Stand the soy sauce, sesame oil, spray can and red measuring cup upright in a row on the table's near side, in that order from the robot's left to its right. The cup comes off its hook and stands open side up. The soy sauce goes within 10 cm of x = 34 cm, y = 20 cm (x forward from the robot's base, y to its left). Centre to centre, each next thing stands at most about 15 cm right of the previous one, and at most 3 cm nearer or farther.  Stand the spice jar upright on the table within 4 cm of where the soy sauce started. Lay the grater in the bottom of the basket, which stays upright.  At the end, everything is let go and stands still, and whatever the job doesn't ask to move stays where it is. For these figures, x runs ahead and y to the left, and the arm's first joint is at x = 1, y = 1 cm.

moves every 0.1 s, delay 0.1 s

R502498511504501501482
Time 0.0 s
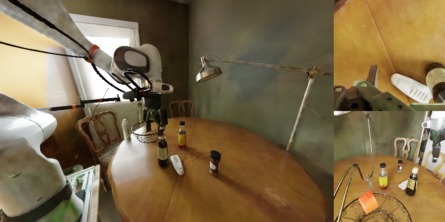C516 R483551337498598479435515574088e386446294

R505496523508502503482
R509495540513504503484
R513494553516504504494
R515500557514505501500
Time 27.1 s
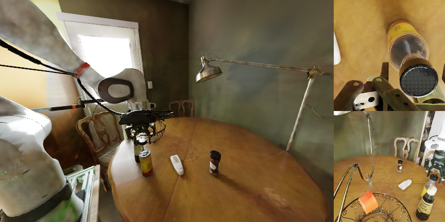C516 R465572352500600500401500486065e383447288

R500472499
R500460501503501500523
R502452504505500500523
R502455514512499502521
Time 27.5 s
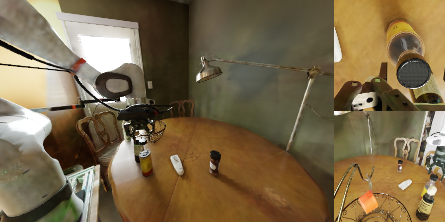C516 R465566352500600500401500486072e380448285

R501461522518498504511
R498469541523497506500
R496473557525496507500
R497474571527495507500
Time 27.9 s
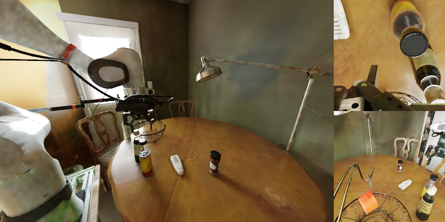C516 R465555358499599515401501485088e376451278

R499475578527495507500
R501477581527495507500
R504479581527495507500
R506482578526496506500
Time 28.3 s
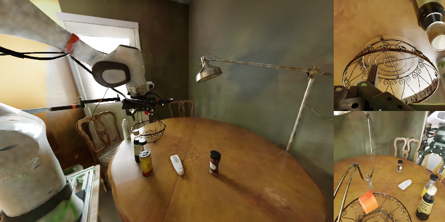C516 R461546379492591542402500480088e383450275

R507485575525496506500
R508488570524497506500
R508490566524497506500
R509492563524497506500
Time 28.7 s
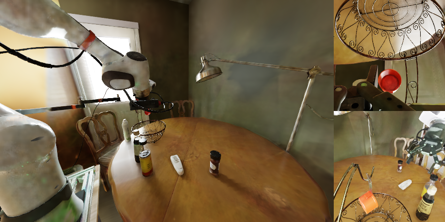C516 R459541398484577561403499476088e395449276

R510494561524497505500
R512497554520499504500
R513499547517499502500
R514501532510500500500
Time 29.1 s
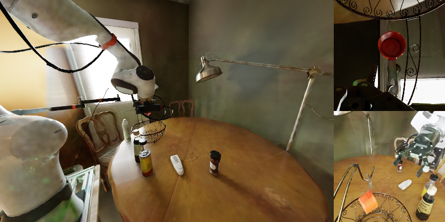C516 R457537416475555580404498472088e408447282

R514502520505500499500
R514502512
R512502508
R511502507
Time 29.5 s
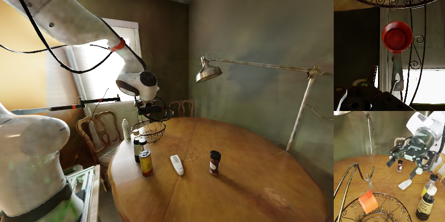C516 R458536421474551582404499470088e411446288

R511503506
R509504505
R506504504
R503503503
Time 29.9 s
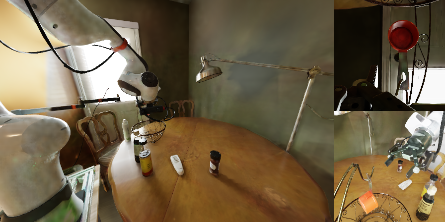C516 R460537422475550583404500471088e412446289

R501501502
hold
hold
R499499499
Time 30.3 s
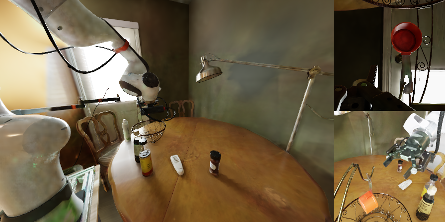C516 R461538423475550583404500471088e412446291

R499499498
R499499498
R499499498
R499499498
R499499498
R499499498
R499499499
R499499499
R499499499
hold
R499500498
R499501498
R499501498
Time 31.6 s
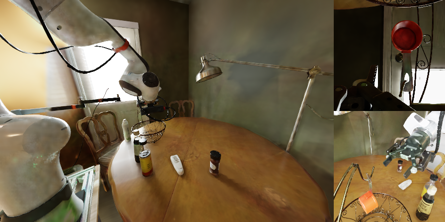C516 R461537423475550583404500471088e412446291

R499501499
hold
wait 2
R498507508
R496514516500502500500
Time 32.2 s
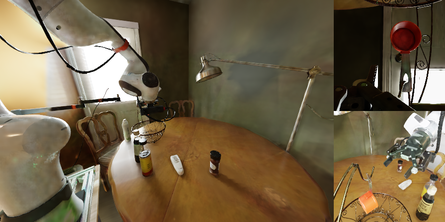C516 R461537422475550583404500471088e412446291

R493524527
R491533535499503499500
R494533533497502498500
R498531535497502497500
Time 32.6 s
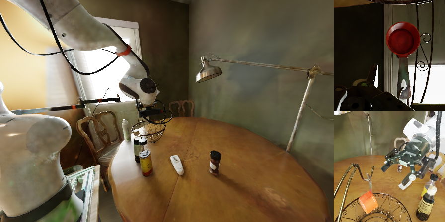C516 R458540426476547585404498473088e412446295

R501527535497502497500
R502523534498502497500
R502518528498501497500
R502515526498500497500
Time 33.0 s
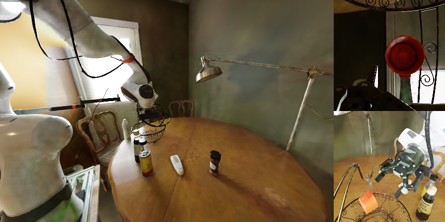C516 R455548434478548585403498476088e412446307

R502512524499500497500
R502511523
R501511521
R501509517
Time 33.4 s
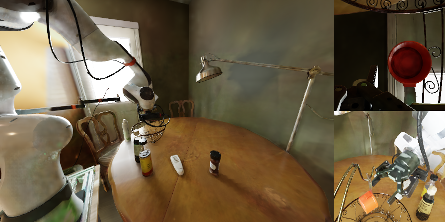C516 R455550438478549585403498476088e411446313

R500509517
R500508517
R499509518
R499509518
